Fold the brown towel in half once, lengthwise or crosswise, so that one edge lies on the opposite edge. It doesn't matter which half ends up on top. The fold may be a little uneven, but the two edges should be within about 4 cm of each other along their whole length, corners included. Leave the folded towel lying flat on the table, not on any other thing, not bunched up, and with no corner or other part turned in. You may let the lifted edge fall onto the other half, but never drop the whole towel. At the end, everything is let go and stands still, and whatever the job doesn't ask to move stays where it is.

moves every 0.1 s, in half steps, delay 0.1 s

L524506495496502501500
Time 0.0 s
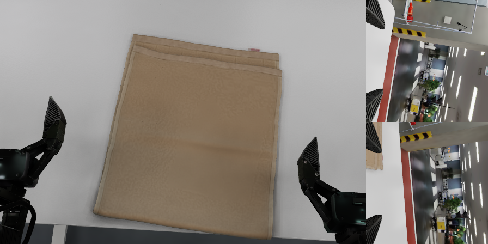C567 R567676320506512599599508493096e553647172 L435674338507498600599485493095e429652190

L549514489492504501500
L586522480486506502490e480492489
L608528476482506502490e472492490
L635532470480512503484
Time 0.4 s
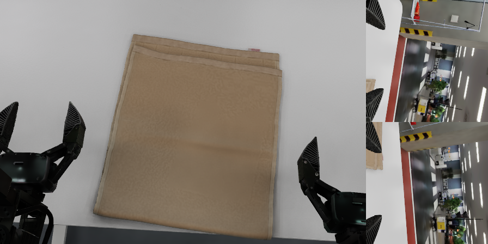C567 R567676320506512599599508493096e553647172 L448678335509508599599487493090e429652189

L647536466478512503488
L647536466476510503485e508506511
L647534468476510501489e503510526
L651530470478514503485
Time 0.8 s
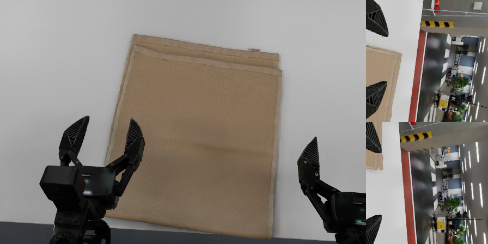C567 R567676320506512599599508493096e553647172 L476688328514526596599488488072e432652190

L651532470480512503489
L647532470480510503488
L647540468476510503492e543516553
L645538469476510503500e536516570
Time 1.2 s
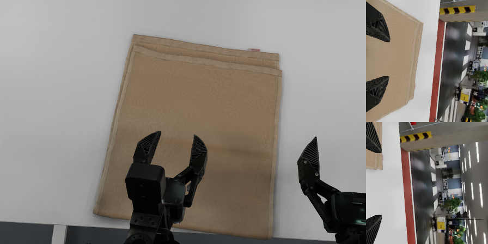C567 R567676320506512599599508493096e553647172 L502695323519540590598488485060e440654196

L648536472478514505500
L636536474480512503500
L618532480484510504500
L595526485489510506500e511498610
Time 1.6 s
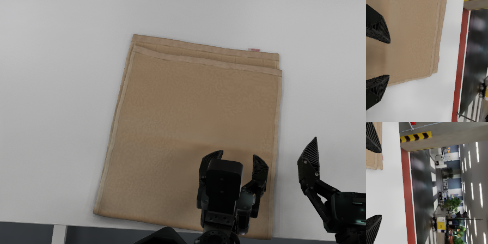C567 R567676320506512599599508493096e553647172 L529704316523555580597487481057e446657212

L577518490493510505500
L550514495497506504500
L534510497496504503500e506488560
L518504500
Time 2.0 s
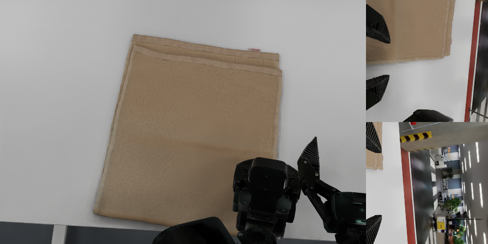C567 R567676320506512599599508493096e553647172 L543708313526561575597487478057e449656228

L505500505
hold
hold
hold
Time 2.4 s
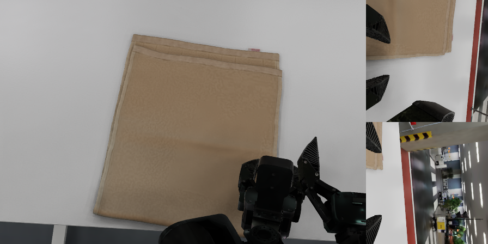C567 R567676320506512599599508493096e553647172 L545708314526561574596487477057e449655232

hold
L498514502
L497528504
L501532504500500500490
L504530503500500500490e503494524
L504520503500500502482
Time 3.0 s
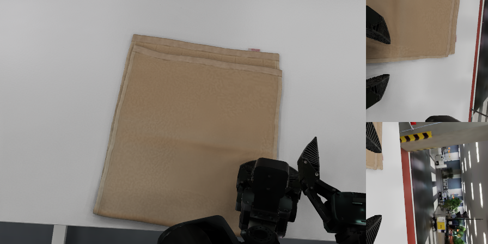C567 R567676320506512599599508493096e553647172 L544713314526561575596487477052e449655233

L501512504502500502487
L502506502500500500460
L502504498500502500461
L501504496500502500472
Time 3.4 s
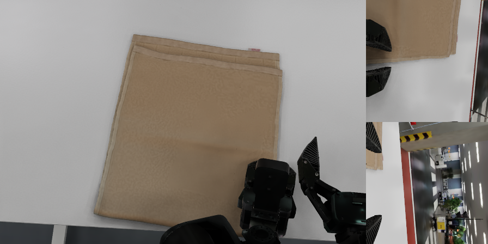C567 R567676320506512599599508493096e553647172 L545715315526560575597487477019e450654236

L497504496498500500491
L498504498498500500491
L498504498498500502491
L498504498
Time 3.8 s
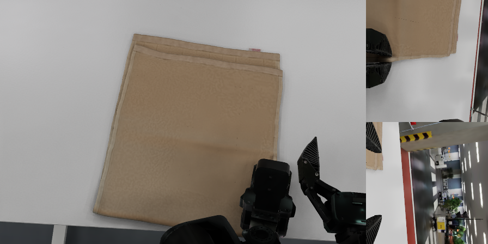C567 R567676320506512599599508493096e553647172 L545715315526561575596487477010e450654236

hold
hold
hold
L500482500
L498462500500500498491
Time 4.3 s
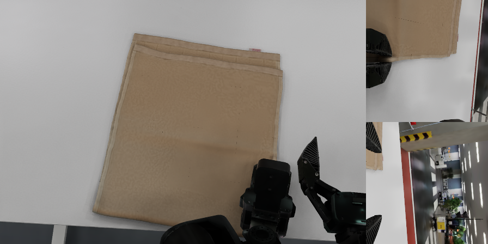C567 R567676320506512599599508493096e553647172 L545715314525562574597488477010e448654237

L493426507501500494492
L485402512501500492492
L476384519502500488492e444492534
L466380521502500486492e436490537
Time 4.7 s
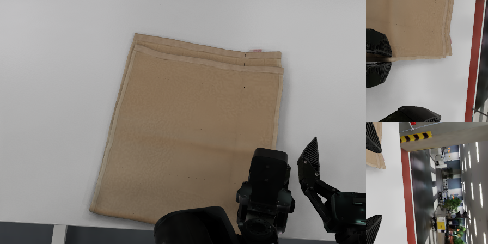C567 R567676320506512599599508493096e553647172 L542702314527563573596485477010e443654238

L449380525502500484492
L437382527499500480492
L418394533501498478492
L406404535501498476492
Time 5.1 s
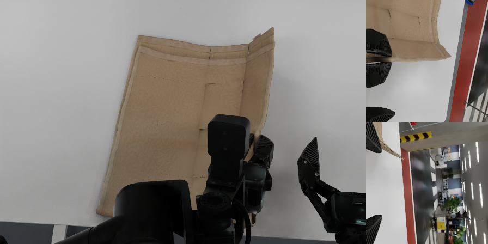C567 R567676320506512599599508493096e553647172 L530682318535561571594473477009e427651243

L394424534499498474492
L384434538499498474492
L376458539497498474492
L372474539497498474492
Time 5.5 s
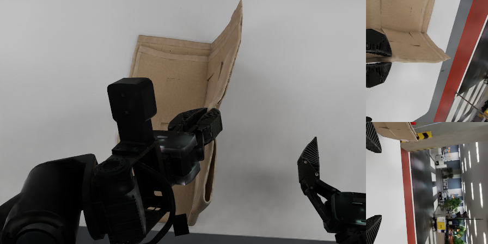C567 R567676320506512599599508493096e553647172 L506668324548555568585453478009e402642238

L368502540497496474492
L372522537496496472492
L379552534493496475492e442454447
L389568531493496475492e466472458
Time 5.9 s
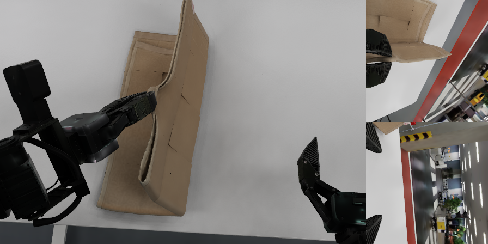C567 R567676320506512599599508493096e553647172 L485670330558547567575436480009e384632230

L402580525492496473492
L412588522492496473492
L436592517493496475492
L455594514493496475492
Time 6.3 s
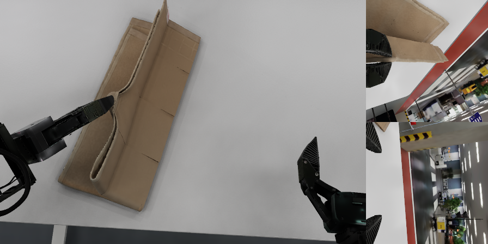C567 R567676320506512599599508493096e553647172 L468685335566537565559421484009e382630225

L477584507493498477492
L483574506493498481492
L493554505496500486492
L498544500497500490492
